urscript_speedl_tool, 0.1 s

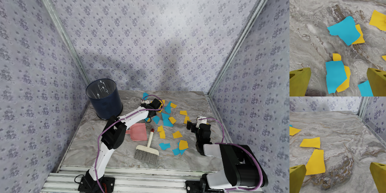R 370 755 427, 25 38 89, 97 -7 -24, 93. L -4 769 527, -15 81 56, 96 -2 28, 81. Camera 831, -2 73 68, 100 2 0

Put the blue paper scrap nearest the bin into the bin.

speedl(in_tool([0.000, 0.000, 0.000, 0.00, 0.00, 0.00]), a=5) # right
rq_move(0) # right
speedl(in_tool([-0.005, 0.000, 0.000, 0.00, 0.00, 0.00]), a=5) # left
rq_move(34) # left
